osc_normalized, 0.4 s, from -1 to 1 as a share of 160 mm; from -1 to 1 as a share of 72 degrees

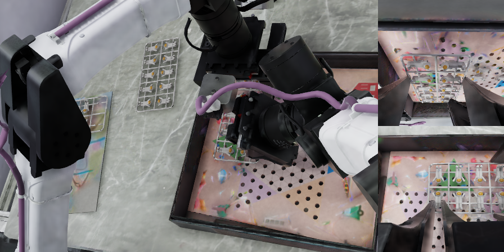R 262 46 58, 1 85 -53, 100 -1 -1, 10. L 356 71 51, -2 -2 -100, -5 -100 2, 76. Camera 2 -200 718, 36 44 -82, 21 -90 -39

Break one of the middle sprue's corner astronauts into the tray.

[-0.053, -0.060, 0.103, -0.001, 0.003, -0.001, 1.00, -0.008, -0.007, 0.004, 0.000, 0.000, 0.000, 0.18]
